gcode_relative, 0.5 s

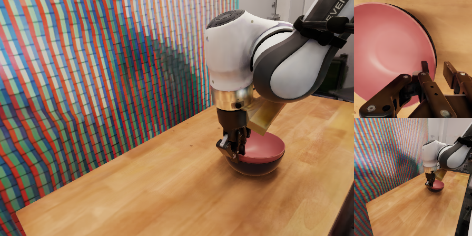R 488 251 86, 4 -21 -98, -12 97 -21, 23. Camera 185 682 450, 70 -56 -43, -65 -75 -9

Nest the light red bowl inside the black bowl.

G91 G1 X-0.6 Y3.7 Z55.8 A0.0 B0.0 C0.0 S49.7
